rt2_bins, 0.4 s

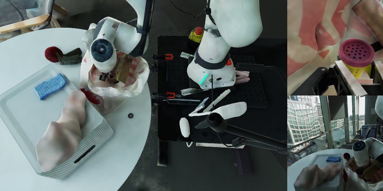R 450 1 27, 16 -41 -90, 24 90 -37, 41. Camera 243 514 777, 3 -45 -89, -100 -7 0

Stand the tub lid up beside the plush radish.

0 128 142 188 129 128 127 253
